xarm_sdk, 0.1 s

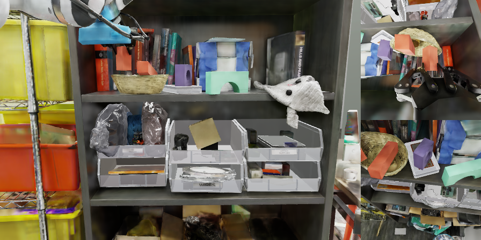R 509 199 526, 72 39 -57, -48 88 0, 43. Camera -85 -418 449, 82 54 -19, 55 -84 -1
arm.set_servo_cartesian([509.2, 198.8, 526.1, -179.7, 55.4, -151.1])
arm.set_gripper_position(411)

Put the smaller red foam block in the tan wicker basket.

arm.set_servo_cartesian([548.9, 220.2, 516.0, -180.1, 54.3, -151.5])
arm.set_gripper_position(26)
